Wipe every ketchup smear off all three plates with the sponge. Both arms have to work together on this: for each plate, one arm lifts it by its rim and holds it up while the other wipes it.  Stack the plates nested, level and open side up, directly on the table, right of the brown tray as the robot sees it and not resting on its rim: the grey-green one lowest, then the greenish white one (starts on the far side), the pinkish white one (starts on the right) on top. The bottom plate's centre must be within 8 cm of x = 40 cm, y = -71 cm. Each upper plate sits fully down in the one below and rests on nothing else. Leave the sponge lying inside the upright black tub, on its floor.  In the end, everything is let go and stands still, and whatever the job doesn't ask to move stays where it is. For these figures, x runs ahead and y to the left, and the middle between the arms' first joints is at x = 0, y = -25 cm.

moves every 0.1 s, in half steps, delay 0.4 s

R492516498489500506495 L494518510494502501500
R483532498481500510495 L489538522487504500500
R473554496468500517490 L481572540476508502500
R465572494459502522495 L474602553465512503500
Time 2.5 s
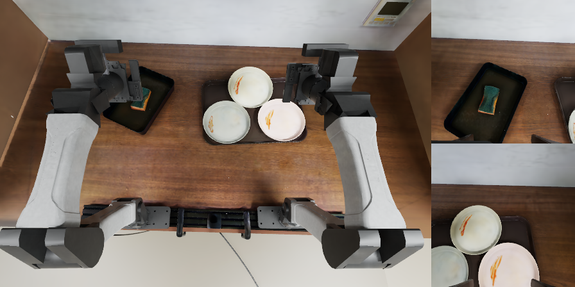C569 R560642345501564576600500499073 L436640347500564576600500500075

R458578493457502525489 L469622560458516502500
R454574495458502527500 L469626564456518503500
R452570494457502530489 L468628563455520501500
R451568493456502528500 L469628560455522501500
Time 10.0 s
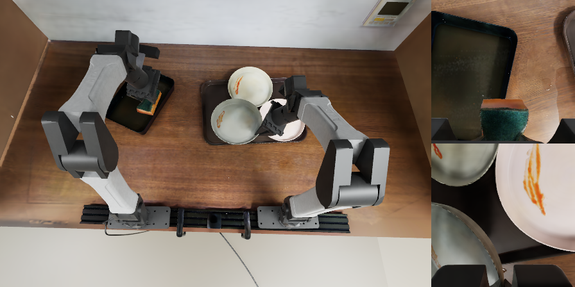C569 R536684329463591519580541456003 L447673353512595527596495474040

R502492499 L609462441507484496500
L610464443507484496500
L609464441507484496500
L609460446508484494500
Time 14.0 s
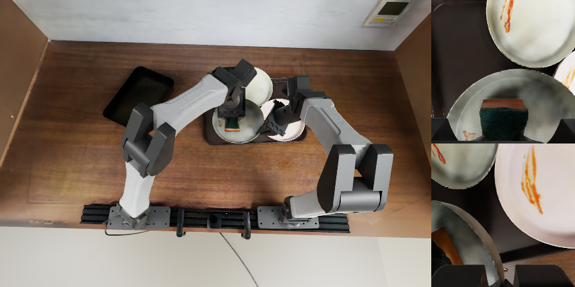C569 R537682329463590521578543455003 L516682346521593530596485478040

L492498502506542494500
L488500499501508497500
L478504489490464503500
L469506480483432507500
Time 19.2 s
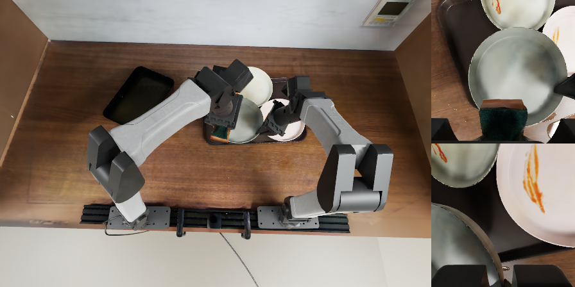C569 R536682329462590521578544455002 L505663326516594528595493470040

hold
hold
hold
hold
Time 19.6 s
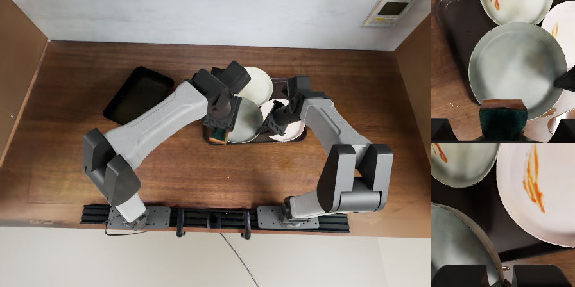C569 R536682329462590521578544455002 L505663325517595527595492469040

R523500501500504500498
R543502504500508500498
R577502504500512500498
R594502502500514500498
R611502504500514500498
R618500509501514502498
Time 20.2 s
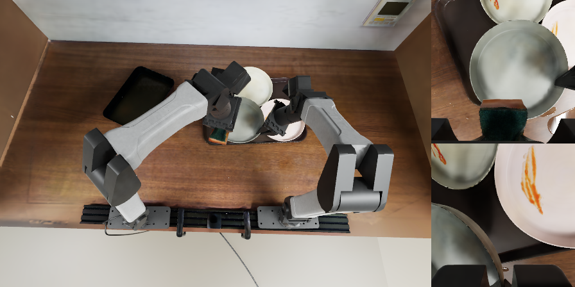C569 R539682330463590523576544452002 L505663325518595527595491469040

R624500515502514504498
R627502516502514504498
R627504516504514503498
R624504515504514503498
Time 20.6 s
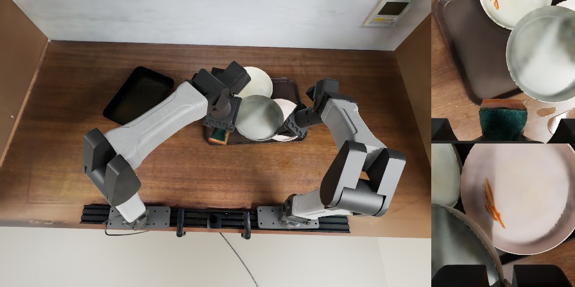C569 R558682329468591526570542442002 L505663325518595527595491469040

R624504515502514504498
R626506514502514504498
R627512516502514504498
R626516514502514504498
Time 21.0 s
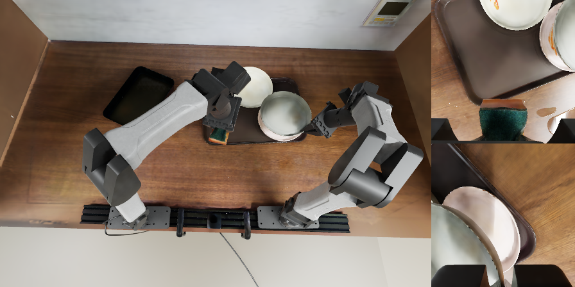C569 R582682332473591531561542433002 L505663325518595527595491469040

R623530513503510505498
R620540513503506505498
R600556512
R581566511
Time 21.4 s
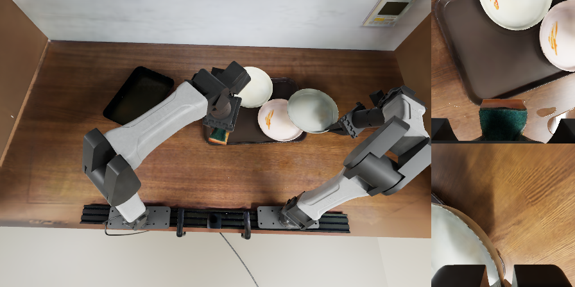C569 R604683333477591534553541426002 L505663325518595527595491469040

R545564508503496505498
R522560507501496506498
R506550506503496505498
R502546508503496505498
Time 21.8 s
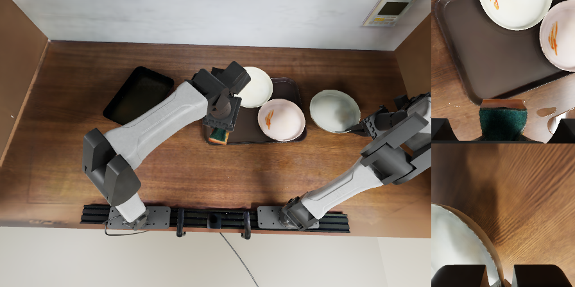C569 R624690335479591536550541424002 L505663325518595527595491469040

R497534506503498505498
R492530502499498507498
R491526500499498507498
R488526499499498510498
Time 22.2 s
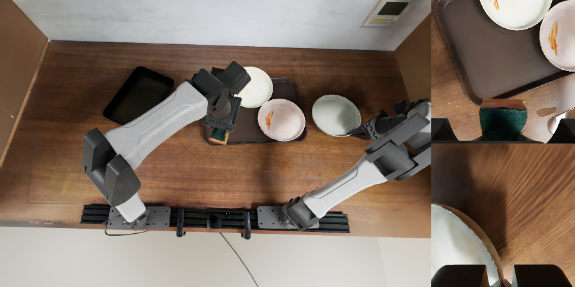C569 R627697335478591535551541424002 L505663325518595527595491469040

R488526499499498510498
R488524499500498509498
R491518500499500507522
R494506501500500504522
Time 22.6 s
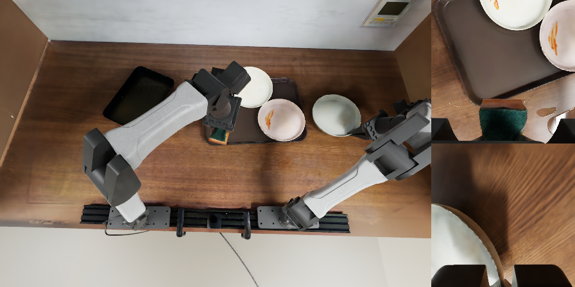C569 R627697335479591536551542425002 L505663325518595527595491469040

R496504500501500502518
R499504498
R498506496
R500506496
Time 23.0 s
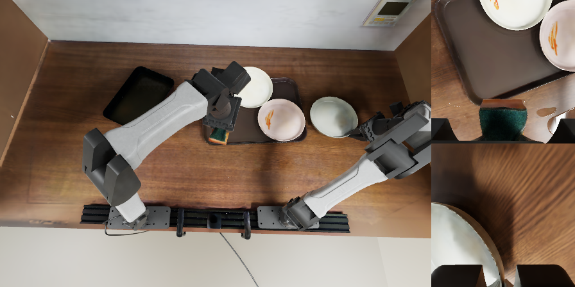C569 R626700336476590536550543425026 L505663325518595527595491469040

R500506496
R497506495
R497506495
R500502496
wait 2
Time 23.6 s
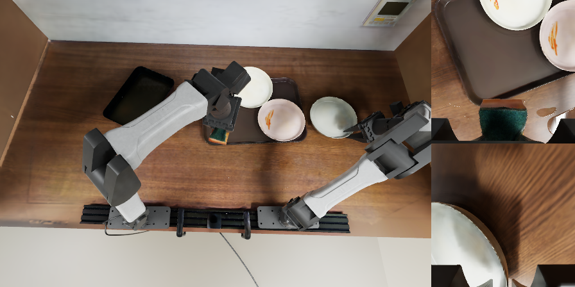C569 R626700336475590537550544425024 L505663325518595527595491469040

R504480495
R504460495
R507428496
R516396500503498494500
R493392529509488486500
R463402554515478481500
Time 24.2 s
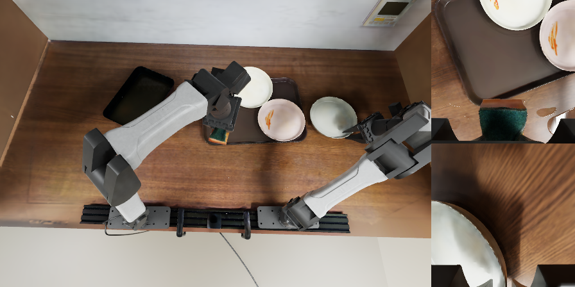C569 R625700335474590535549544425024 L505663325518595527595491469040

R427424571513468482500
R399440586513460486500
R389454585511460487500
R394460577512462489500
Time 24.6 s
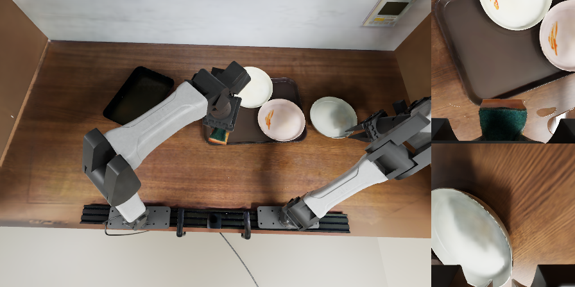C569 R623691334472590532550543425024 L505663325518595527595491469040

R395458575512464489500
R398456576512466489500
R399454582514466488500
R400454588516464487500
